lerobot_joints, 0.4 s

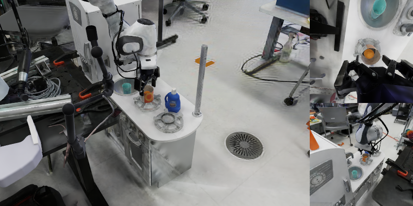R joints 13 70 -11 -91 26 159 55, 612 2 75, 0 -1 -100, 94 34 0, 87. Camera 85 -890 865, 41 65 -64, 84 -54 0
{"j1.pos": 12.5, "j2.pos": 70.5, "j3.pos": -11.3, "j4.pos": -90.9, "j5.pos": 25.6, "j6.pos": 159.2, "j7.pos": 55.2, "grip.pos": 100}

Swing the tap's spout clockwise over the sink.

{"j1.pos": 13.4, "j2.pos": 67.1, "j3.pos": -12.0, "j4.pos": -93.9, "j5.pos": 26.0, "j6.pos": 158.3, "j7.pos": 55.7, "grip.pos": 100}
